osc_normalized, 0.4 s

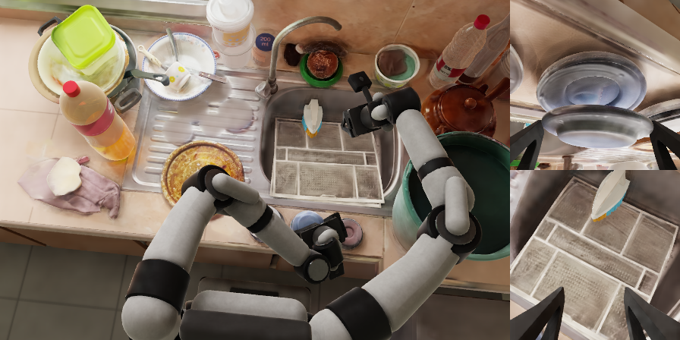R 518 -222 173, 23 29 -93, 45 -88 -16, 49. L 263 -142 48, 38 25 -89, -48 88 4, 88. Camera 3 -10 1225, 33 2 -94, 8 -100 0

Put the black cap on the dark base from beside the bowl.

[0.000, 0.000, 0.000, 0.000, 0.000, 0.000, -0.12, 0.001, 0.022, -0.049, 0.004, 0.004, 0.003, -0.77]
